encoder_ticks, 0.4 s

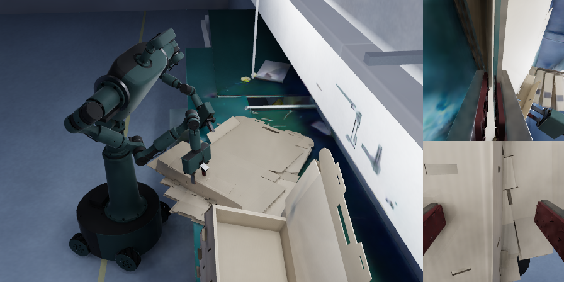R joints 161 -125 68 80 -18 -124 -134, 376 -164 109, 7 -1 -100, -31 -95 -1, 65. L joints -71 -73 103 -140 -35 30 -60, 273 304 53, 66 -57 -49, 49 -16 86, 4. Camera 910 -1477 1277, -28 78 -56, 94 34 0
3877,621,2816,2956,1839,642,529,65,1246,1215,3216,456,1652,2389,1363,4

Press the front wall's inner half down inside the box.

3862,627,2816,2941,1842,668,530,51,1246,1215,3216,456,1652,2389,1363,0
